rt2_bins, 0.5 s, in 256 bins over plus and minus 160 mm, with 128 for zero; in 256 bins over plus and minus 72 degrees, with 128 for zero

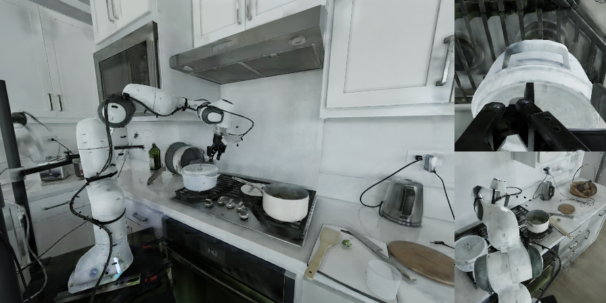R 533 45 247, -5 33 -94, -95 -30 -5, 57. Camera 61 -819 459, 54 83 -16, 84 -55 -1

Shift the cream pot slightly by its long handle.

0 150 39 118 116 124 137 89
